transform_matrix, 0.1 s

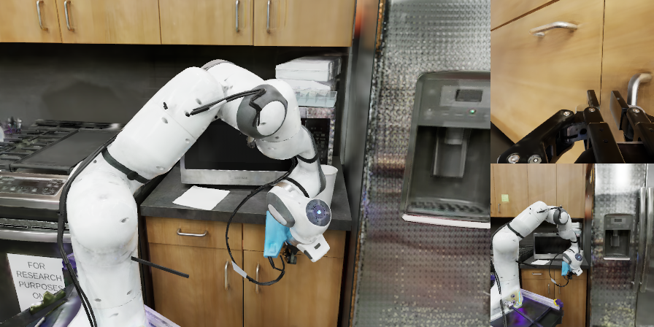R 619 -39 -112, 45 51 -74, 66 36 65, 20. Camera -383 -598 608, 76 55 -35, 59 -81 0
matrix: -0.600 0.663 0.448 0.619 0.781 0.364 0.508 -0.039 0.174 0.654 -0.736 -0.112; gripper: 0.020

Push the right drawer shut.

matrix: -0.633 0.611 0.476 0.588 0.751 0.334 0.569 -0.032 0.189 0.717 -0.671 -0.103
